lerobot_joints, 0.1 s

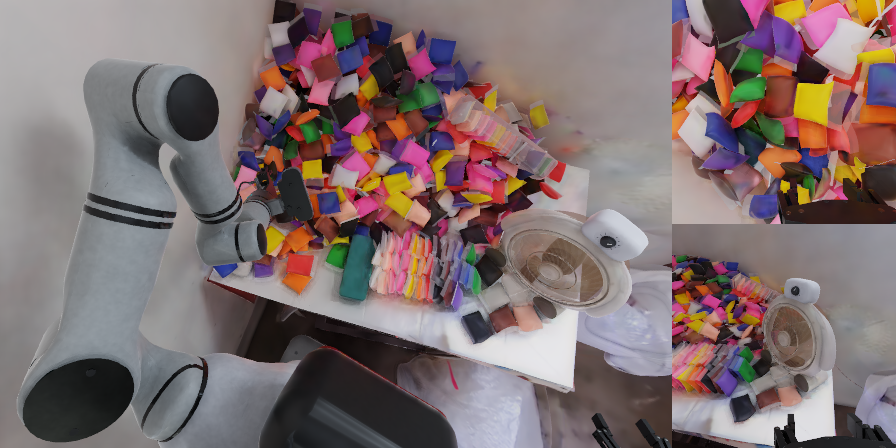R joints -20 100 -23 -100 -91 -106 118, 230 -430 208, 75 28 -60, 37 -93 3, 64. L joints -96 -68 34 -127 -29 64 -279, 363 339 134, 57 35 -74, -50 -56 -66, 58. Camera 130 37 796, 31 17 -94, 47 -88 -1
{"right_j1.pos": -19.7, "right_j2.pos": 100.1, "right_j3.pos": -23.1, "right_j4.pos": -99.8, "right_j5.pos": -91.1, "right_j6.pos": -106.0, "right_j7.pos": 118.2, "right_grip.pos": 100, "left_j1.pos": -96.0, "left_j2.pos": -68.3, "left_j3.pos": 34.3, "left_j4.pos": -127.3, "left_j5.pos": -29.5, "left_j6.pos": 63.6, "left_j7.pos": -279.1, "left_grip.pos": 90}

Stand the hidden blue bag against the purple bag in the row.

{"right_j1.pos": -19.7, "right_j2.pos": 100.1, "right_j3.pos": -23.1, "right_j4.pos": -99.8, "right_j5.pos": -91.1, "right_j6.pos": -106.0, "right_j7.pos": 118.2, "right_grip.pos": 100, "left_j1.pos": -91.0, "left_j2.pos": -68.9, "left_j3.pos": 38.5, "left_j4.pos": -129.7, "left_j5.pos": -16.0, "left_j6.pos": 70.5, "left_j7.pos": -280.1, "left_grip.pos": 91}
